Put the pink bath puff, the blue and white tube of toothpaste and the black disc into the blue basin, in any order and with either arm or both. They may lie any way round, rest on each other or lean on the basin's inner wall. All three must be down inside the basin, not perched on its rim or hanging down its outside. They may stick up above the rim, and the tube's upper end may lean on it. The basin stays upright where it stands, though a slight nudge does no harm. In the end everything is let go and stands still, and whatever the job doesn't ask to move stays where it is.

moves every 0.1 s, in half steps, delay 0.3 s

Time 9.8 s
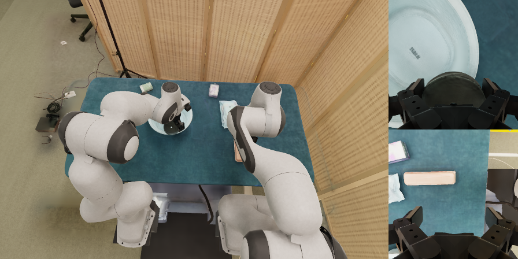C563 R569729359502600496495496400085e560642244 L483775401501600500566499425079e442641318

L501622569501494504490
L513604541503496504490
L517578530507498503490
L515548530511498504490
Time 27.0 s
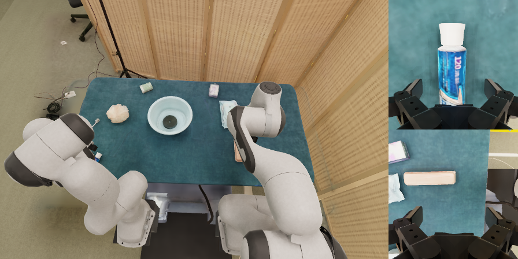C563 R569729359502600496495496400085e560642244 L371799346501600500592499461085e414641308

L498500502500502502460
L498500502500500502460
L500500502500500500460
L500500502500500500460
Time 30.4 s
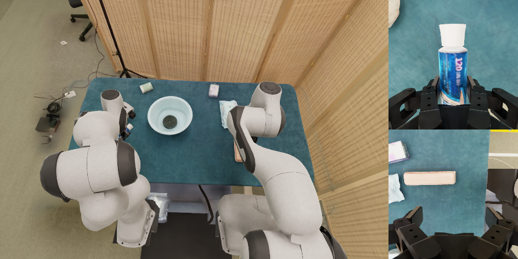C563 R569729359502600496495496400085e560642244 L416768379485599492580507441035e445635293

L636496614473518508490
L636496616473516508490
L636498618477512506490
L637498620479508505490
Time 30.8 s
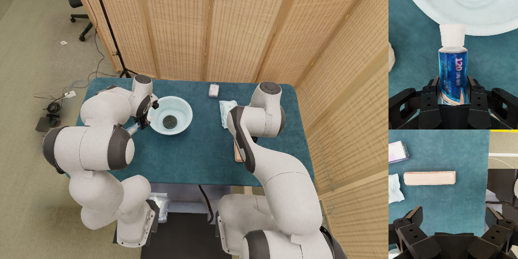C563 R569729359502600496495496400085e560642244 L441767397476596485570507429035e439639311

L625526611483504505490e511602654
L614552603486500504490e528612645
L573578573488498504490
L538590547489496506490
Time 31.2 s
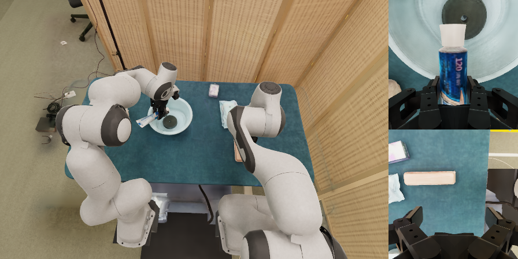C563 R569729359502600496495496400085e560642244 L461769411473594481564503424035e435647329

L506572525491496506490
L489548518493496505490
L486524516
L489510518
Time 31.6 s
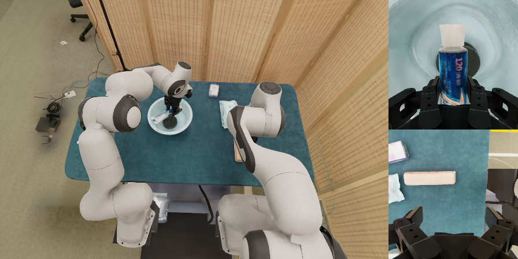C563 R569729359502600496495496400085e560642244 L475783420473594478564501423035e438660346

L492494515
L494484515
L494482511503500504527
L492482511500500502527
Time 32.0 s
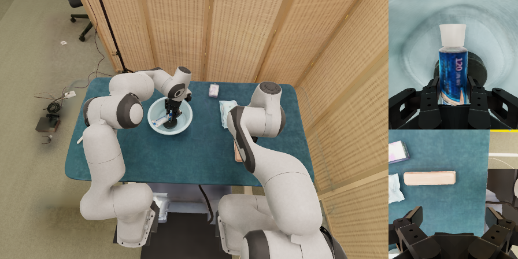C563 R569729359502600496495496400085e560642244 L474791421472593475565499424035e438667352

L491482509500500502527
L491480509500500502520
L493482507500502502512
L494484503
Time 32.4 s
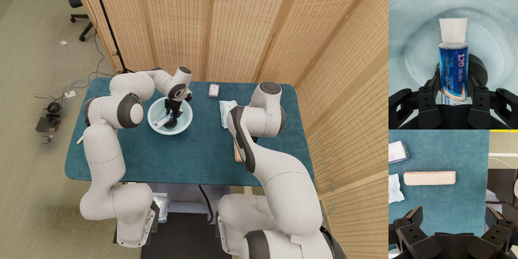C563 R569729359502600496495496400085e560642244 L474792421472593475565499424046e438667352

L496486499
L495488495
L495490493
L495492495
